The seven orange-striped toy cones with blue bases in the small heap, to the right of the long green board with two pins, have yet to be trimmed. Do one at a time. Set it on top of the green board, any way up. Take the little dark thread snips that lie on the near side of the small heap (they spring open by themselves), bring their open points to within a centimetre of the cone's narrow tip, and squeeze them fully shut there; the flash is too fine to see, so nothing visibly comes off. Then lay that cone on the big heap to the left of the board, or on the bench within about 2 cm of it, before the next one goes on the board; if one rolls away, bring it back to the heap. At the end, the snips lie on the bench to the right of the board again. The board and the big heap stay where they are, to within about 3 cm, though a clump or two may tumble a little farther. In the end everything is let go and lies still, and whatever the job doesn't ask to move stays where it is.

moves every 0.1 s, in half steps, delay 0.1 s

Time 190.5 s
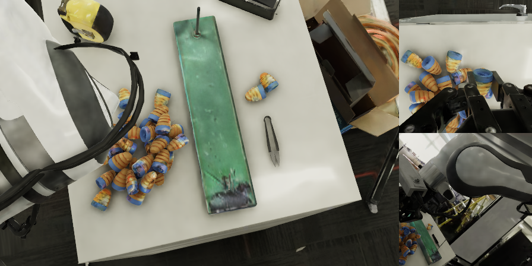C575 R455660293503600501484499599025e512556194

R465562521497518508490
R485546522498510509490
R495534516498506509490
R493526512498502509490
R492520507498502509490
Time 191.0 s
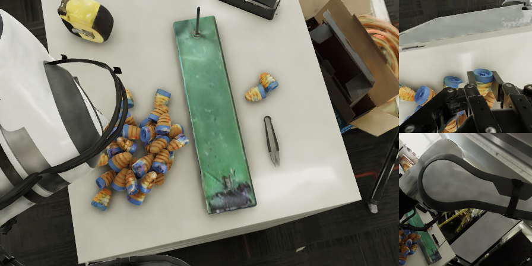C575 R454671294504600501491500600025e508563197

R488516506498500509490
R486512504498500509490
R485508503498500509490
R485506503498500509490
R485504503498500509490
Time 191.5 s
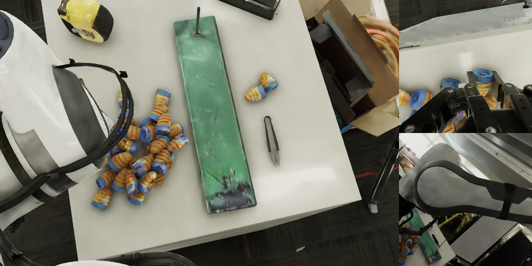C575 R455674295504600501492500600025e508564198

R485502503498500509490
R485502503498500509490
R485502503498500509490
R486502502498500509490
R489502501498498506490
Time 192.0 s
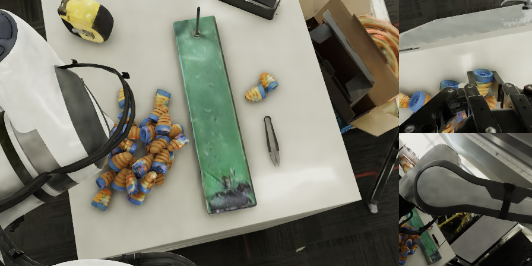C575 R454674295502600501493500600025e508564198

R492502501
R492502501
R492502501
R492502501
R492502501
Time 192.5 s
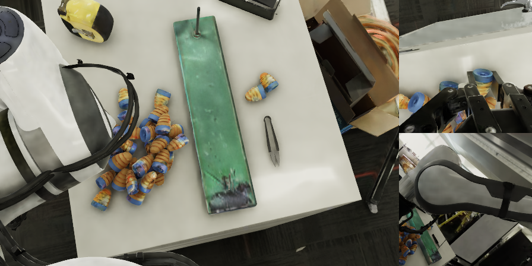C575 R454674295501600500492500600025e508564198

R493502499
R496502502
hold
hold
hold
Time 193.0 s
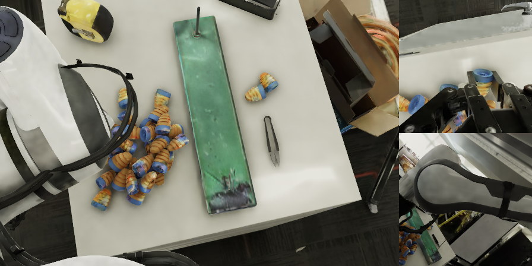C575 R453674295500600500492500600025e508565198

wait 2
R500498500
R500492500
R501492498500500500514
R501492498500500500513
R492478497498500499513
R482462496498500499505
